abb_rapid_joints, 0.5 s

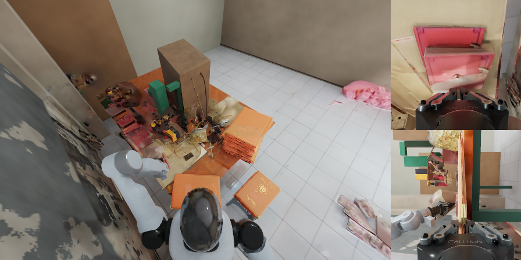R joints -133 60 32 123 83 -19 -48, 151 -79 2, 68 74 1, 0 1 -100, 14. L joints 94 71 -30 -126 -3 32 21, 488 363 44, 60 37 -71, -52 85 0, 7. Camera -49 -1 1111, 62 4 -79, 3 -100 -3
T_ROB_R: MoveAbsJ [-133.0,60.0,31.9,122.8,83.4,-19.1,-48.2], vmax, fine, tool0;
T_ROB_R: g_MoveTo 14.1;
T_ROB_L: MoveAbsJ [94.1,70.6,-29.5,-125.6,-3.3,32.1,21.3], vmax, fine, tool0;
T_ROB_L: g_MoveTo 7.2;

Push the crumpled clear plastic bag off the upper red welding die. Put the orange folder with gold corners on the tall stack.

T_ROB_R: MoveAbsJ [-136.7,62.2,39.3,124.4,91.1,-17.4,-56.4], vmax, fine, tool0;
T_ROB_R: g_MoveTo 0.0;
T_ROB_L: MoveAbsJ [92.9,69.7,-28.8,-121.6,-3.3,23.3,21.3], vmax, fine, tool0;
T_ROB_L: g_MoveTo 34.8;
